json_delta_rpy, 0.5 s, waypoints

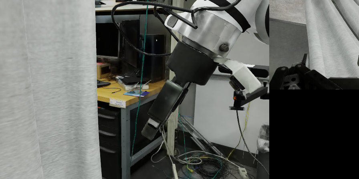R 406 102 362, 45 2 -89, 15 98 11, 87. Camera 363 521 544, 17 -95 -24, -98 -18 0

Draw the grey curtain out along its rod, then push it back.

{"arm": {"position": {"x": 82.4, "y": -33.6, "z": 78.0}, "rotation": {"roll": -10.1, "pitch": -23.8, "yaw": -0.6}}}
